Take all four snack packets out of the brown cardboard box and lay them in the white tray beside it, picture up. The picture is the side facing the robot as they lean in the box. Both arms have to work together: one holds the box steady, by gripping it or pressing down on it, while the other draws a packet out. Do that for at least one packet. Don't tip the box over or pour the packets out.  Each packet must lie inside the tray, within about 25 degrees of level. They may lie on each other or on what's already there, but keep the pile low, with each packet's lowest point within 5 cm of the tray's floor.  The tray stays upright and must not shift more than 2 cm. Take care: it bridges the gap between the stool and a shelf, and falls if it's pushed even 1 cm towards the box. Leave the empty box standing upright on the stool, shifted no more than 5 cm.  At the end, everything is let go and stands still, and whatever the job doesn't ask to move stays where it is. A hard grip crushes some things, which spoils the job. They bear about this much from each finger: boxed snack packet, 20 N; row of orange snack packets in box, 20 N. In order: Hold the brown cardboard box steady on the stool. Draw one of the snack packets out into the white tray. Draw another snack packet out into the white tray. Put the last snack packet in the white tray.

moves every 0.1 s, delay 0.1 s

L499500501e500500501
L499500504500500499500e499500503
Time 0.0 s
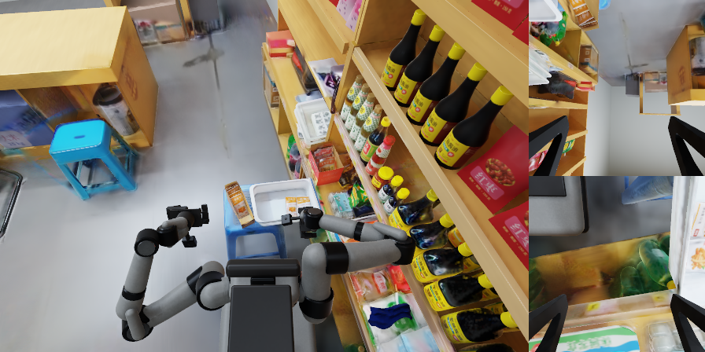C556 R538791377501600503499497600089e594704324 L430725372498561580400502497090e395742280

L496500508500499498500e498501507
L494499512500498498500e497501510
L492498515500497497500e496501513
L491499518500497496500e495502515
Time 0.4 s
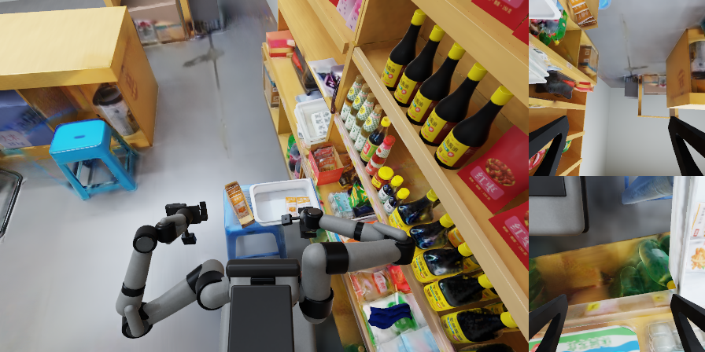C556 R538791377501600503499497600089e594704324 L428726376499562579400505495090e394742282

L490498520500496496500e495502518
L491498522500496496500e495501520
L494499524499497496500e495500522
L496500525499497496500e495499524
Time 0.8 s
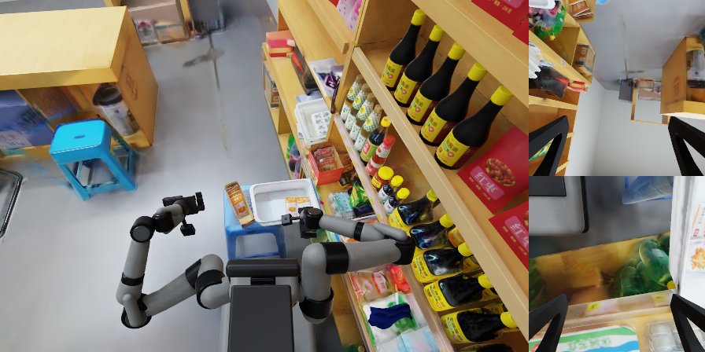C556 R538791377501600503499497600089e594704324 L424727385500564577401512490090e392743289

L498498525499498497500e495497524
L501498525498499497500e495496526
L504498525498499498500e496495526
L506497524498499498500e497494526
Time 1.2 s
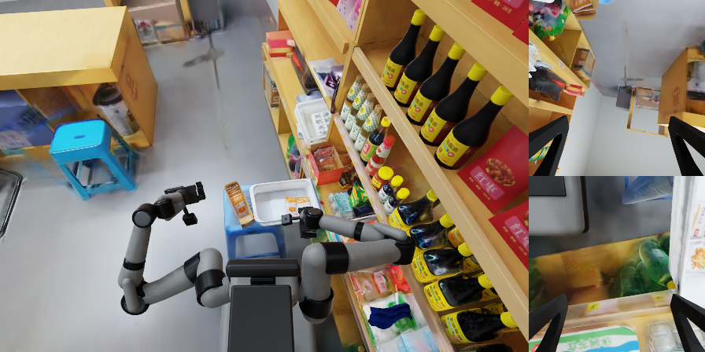C556 R538791377501600503499497600089e594704324 L424729395502567574402518487090e390742299

L509497522498499499500e498493525
L512497520498500500500e498491524
L515497518498501500500e499490523
L516497516497501501500e500490522
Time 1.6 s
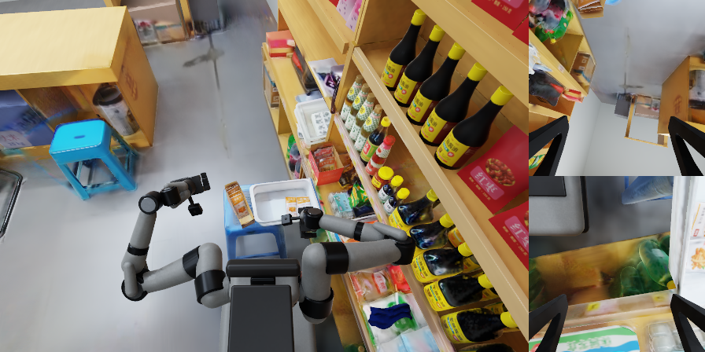C556 R538791377501600503499497600089e594704324 L428731404504571570403520486090e389740309

L516497513498501502500e500490520
L516495511499502502500e500489517
L515497508499502502500e501490515
L512498507498501503500e501491513
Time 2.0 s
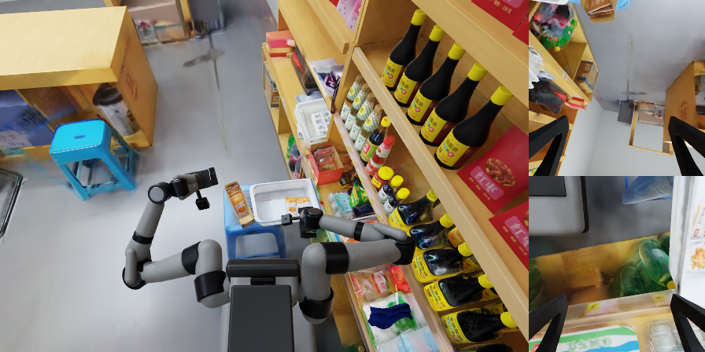C556 R538791377501600503499497600089e594704324 L435732409505575566402518487090e390736317

L510497505e501492511
L508496504500500502500e501494507
L504497502e500496504
L502498500e500498502
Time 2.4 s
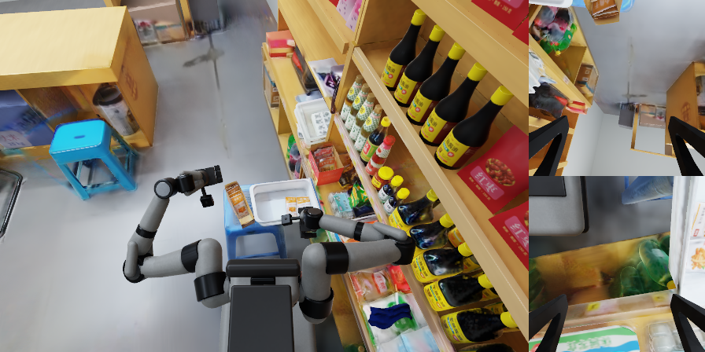C556 R538791377501600503499497600089e594704324 L438732411504576564402516487090e390734320

L500498500
L500498500
L500498500
L500498500
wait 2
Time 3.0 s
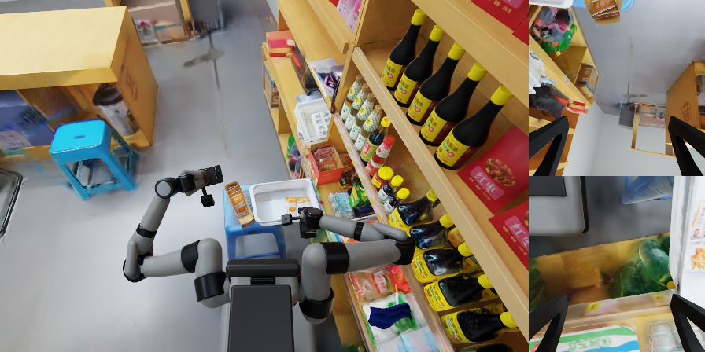C556 R538791377501600503499497600089e594704324 L439731411504576565402515488090e390733321

hold
hold
R489499499502492499460 L502506502497493498460
R479498498504484497460 L504513505494486497460
R470496497504480497460 L505517505492484497475e494473500
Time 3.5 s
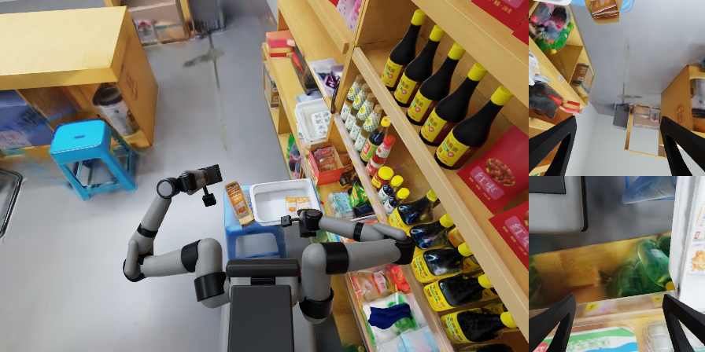C556 R537792376502600504493496600065e593704324 L439733412500578563404517480065e390732321

R469493499505480498479 L504514506493484497495e493464500
R471494499506480498495e487487514 L502512507493484499500
R471495498505480497500e485485515 L504513506493484498500
R472493504507480497500 L504511506494483497500e505487513
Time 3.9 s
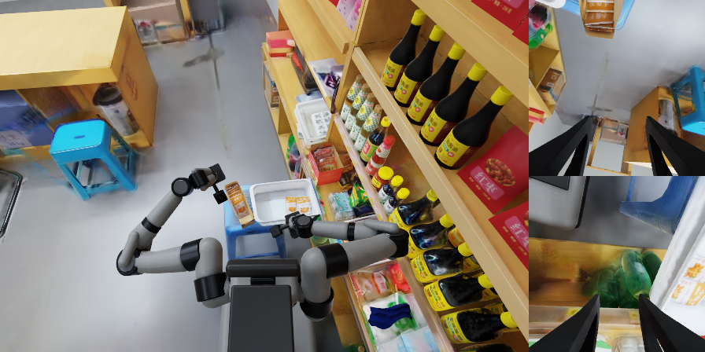C556 R526791373504599510465492593033e590703329 L441741414490585551412516455049e389723323

R472492505507480497500 L506511508494483496500e507491515
R474496498505480496500 L503510508494483497500
R473497498505480496500 L504509509494483497500
R473497500505481497500e481488517 L507513508493484496500e510478515
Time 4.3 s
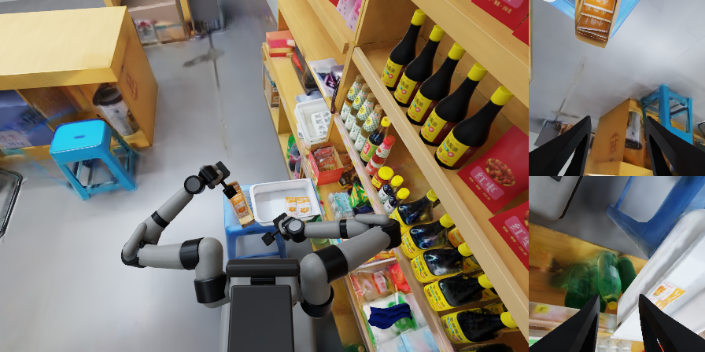C556 R513789373503598520437486577033e583699336 L444748416482591537429514431049e393720330

R473497501505481496500e479487517 L503510509494483497500
R473497504506481497500 L503506511496483497500
R472498504506480497500 L506509510494484496500
R475502505505481496500 L506512508493483496500e517479517
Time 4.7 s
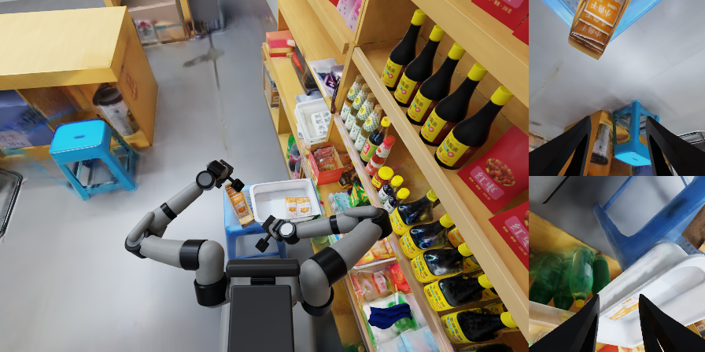C556 R504789373502596526421485559033e577696341 L445753418479595524446509416049e397714335

R474502507505481497500 L506510508494483496500
R475504508505481497500 L508509509494484496500
R476506508505481496500e478495514 L508514508493483496500e521487519
R476506510505482496500e477496514 L508515506492483496500
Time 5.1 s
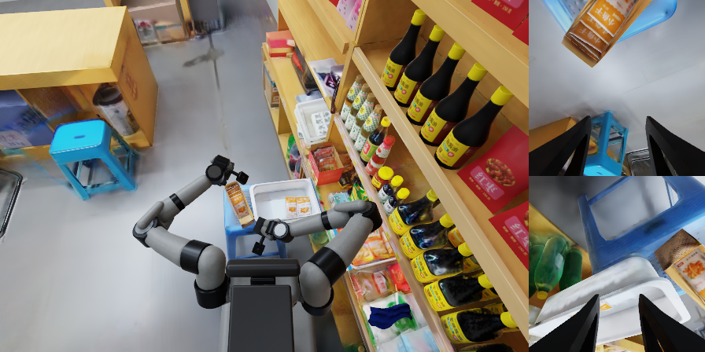C556 R495790376498595532408486535033e571696347 L447759421479597509469502405049e404708342

R474505513505481498500 L509512509494484496500
R474507515505481498500 L508513508493484496500
R475508517506482498500 L508516505492484496500
R473509516505482498500 L509517506493483496500
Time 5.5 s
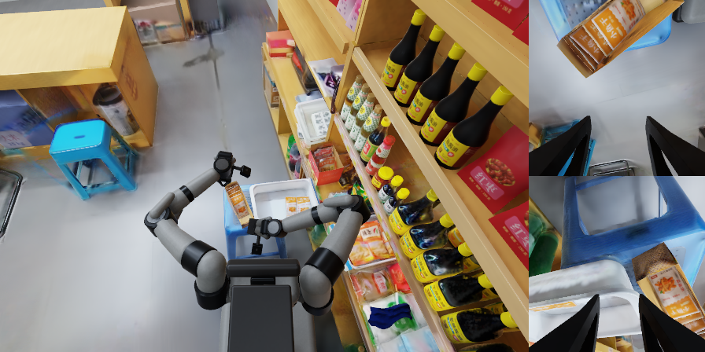C556 R485794381493592538401490507033e562696352 L449766424485599493496492400049e413707350

R474510516505482498500 L509518507495483496500
R474510517505482498500 L510522506497484495500
R474511515504482498500 L509526506498483495500e517506511
R475509514504483498500 L508530507500484495500e515506509
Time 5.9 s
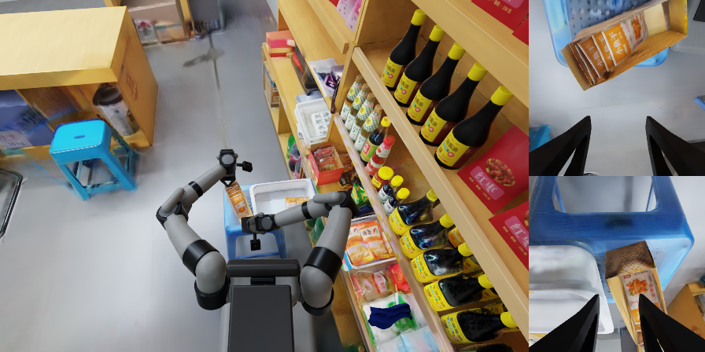C556 R478798388488590541401494484033e555698356 L452772427492599486517488402049e419709355

R478507511503486499500 L506524507503487496500
R481506508502489499500 L507518507503489496500
R488504504501493500500 L503513503501493498500
R489503503501494500500 L503513501500495499500e507499503
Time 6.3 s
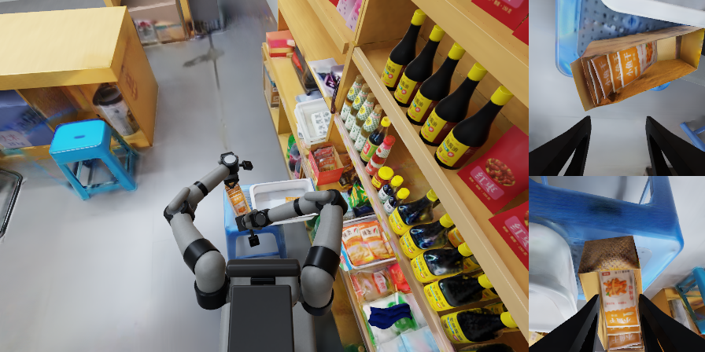C556 R471801392483589542406498467033e548700359 L454780430499599489533490406049e423712357

R490503505502494500500 L502512503502494498500e506498503
R490503505502494500500 L501510504502494499500
R492503503501495500500 L501508503501495499500
R493503502500496500500 L502508502501496499500
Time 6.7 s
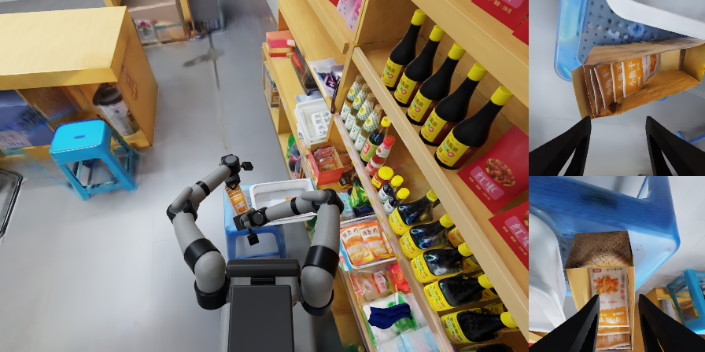C556 R468803394481588543408499460033e545701360 L455784430501600490540491409049e425712358

R493502502500496500500 L501509502501496498500
R492502502501496500500 L501510501500496498500
R492501503501496500500 L501509501500496499500
R494501502501497500500 L501508501501497499500
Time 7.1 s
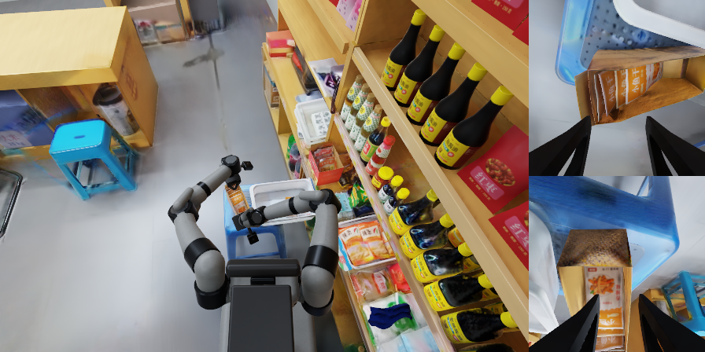C556 R467804395480588543410501456033e544702360 L456786431503600492544491411049e426714359

R495500501 L501505501
R496500500 L499504500e501498500
R497500500 L499503500
L498501501
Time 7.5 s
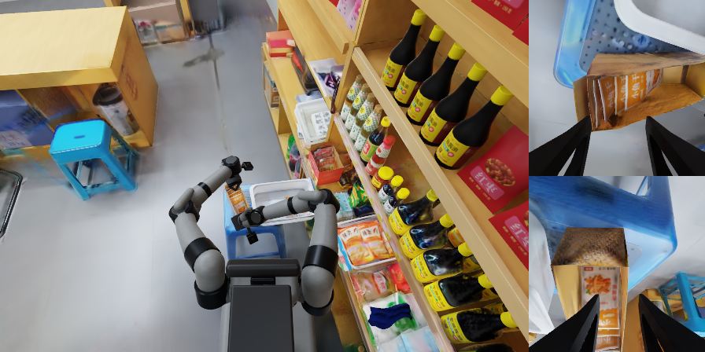C556 R466804395479588543411501455033e543702360 L456787431504600492546491412049e426715359

hold
hold
hold
hold
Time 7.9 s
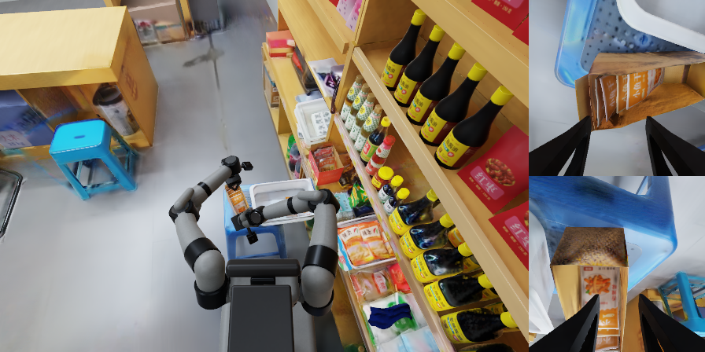C556 R466804396479588543411501454033e543702360 L456787432504600493546492412049e426715359

hold
hold
R497506502500500500495 L499501496
R496511504500500500495 L498501492500501500500
R495513502499500500492 L498501491
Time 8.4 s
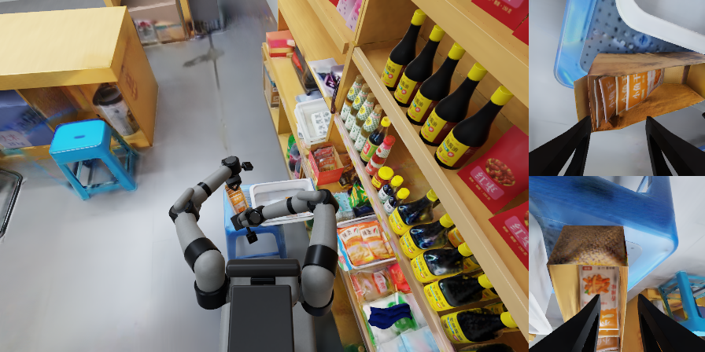C556 R465806397479588543411501455029e542704361 L457788431505600493544492411049e426715359

R497509500499500500495 L494501494
R498507500 L495505496
R499506500 L498508497
R499506500 L499509497
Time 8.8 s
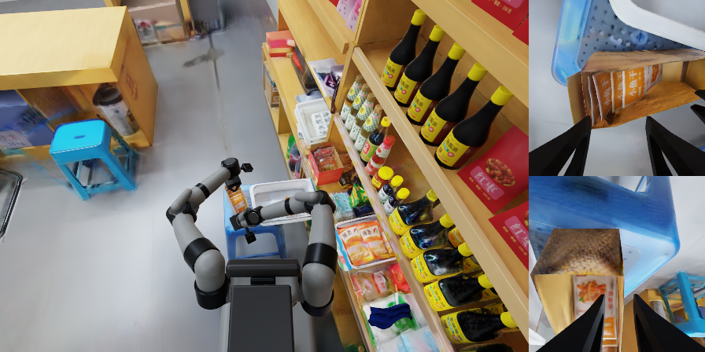C556 R463808398479588543411500455024e540706362 L456788430504600493545492411049e424715358

R499505500 L499508498
R499505500 L499507499
R500506500 L499507500
R500505499 L499505500
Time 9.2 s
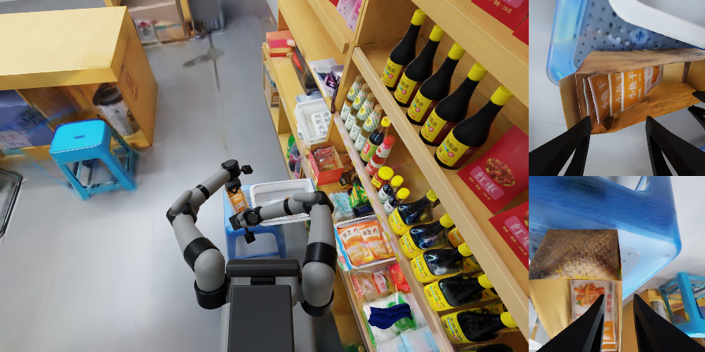C556 R462810399479588543411500455024e539708362 L455791429504600493545492411049e424716358

R500503498500500500495 L499503500
R501502498500500500495
R502502498500500499492
R502501499500500499492
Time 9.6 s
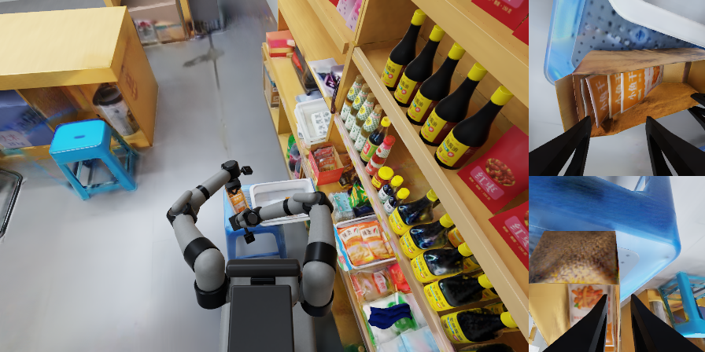C556 R462810398478588543411500455018e539709362 L455792429504600492545491411049e424717358

R502501498500500499493
R501501499500500500495
R501501500500500500495
R501500501500500500495
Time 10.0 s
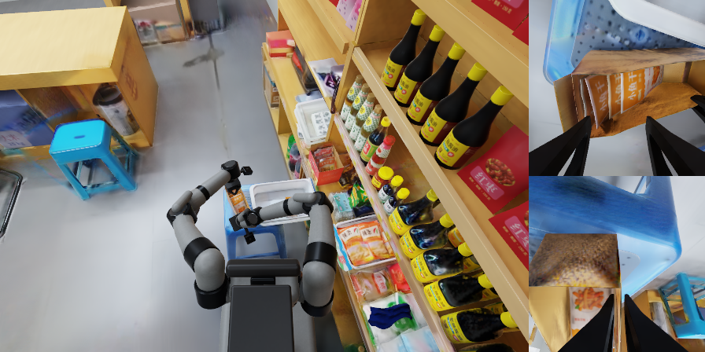C556 R462811398479588543411500455006e539709362 L455792429504600492545491411049e424717358

R501500500500500500495
hold
hold
hold
R500500500500500500506
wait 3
L500502500
L499504499
L499509499
